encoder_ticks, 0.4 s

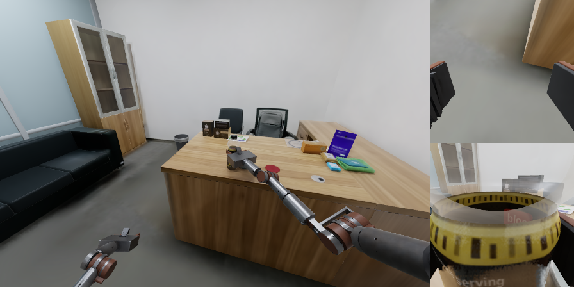R joints -41 83 74 -50 40 6 -22, 963 -114 126, 93 38 1, 38 -93 0, 68. L joints -81 -90 91 -100 15 45 -19, 666 466 -247, 75 2 -67, 0 -100 -4, 72. Torso joints 310. Base. Camera 139 2 550, 91 0 -41, 0 -100 0
1580,2994,2888,1483,2506,2114,1799,68,1124,1025,3086,910,2214,2557,1831,72,310,0,0,2048

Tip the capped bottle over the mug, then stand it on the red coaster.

1578,2994,2886,1481,2508,2113,1796,60,1124,1025,3086,910,2214,2557,1831,72,310,0,0,2048
